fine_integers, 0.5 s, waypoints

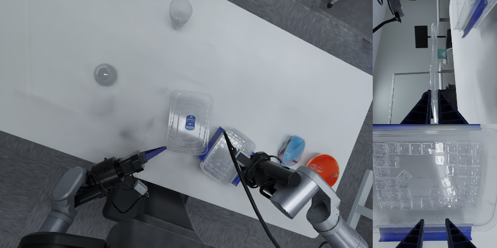R 263 -202 103, 3 13 -99, 98 -22 0, 27. L 201 93 135, 68 -73 0, 0 0 -100, 10. Camera 278 172 852, 4 -16 -99, 39 -91 16
26330,-20239,10282,-23826,-19064,-1672,2745,20113,9258,13535,-7038,17831,-17811,982

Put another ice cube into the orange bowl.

26461,-19793,2855,-24111,-18717,-1682,2677,20114,9273,13543,-7033,17824,-17813,0
